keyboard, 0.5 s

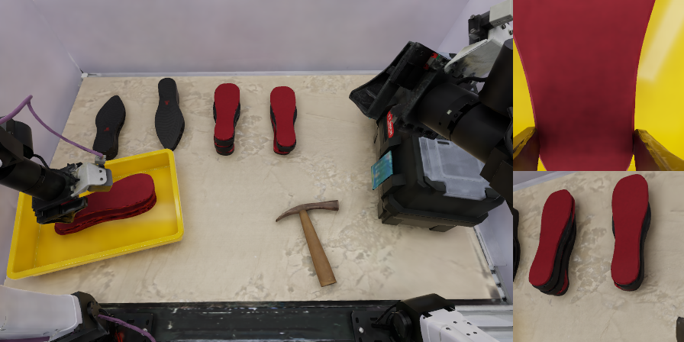R 197 345 321, -28 37 89, 88 46 8, 90. L -421 608 243, 18 98 8, 33 2 -94, 49. Camera 694, 0 87 49, 100 0 0

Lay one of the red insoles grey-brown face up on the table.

R> a26 f15 w6 k11 q3 j6 L> d51 r19 w12 i10 e3 l8 x40
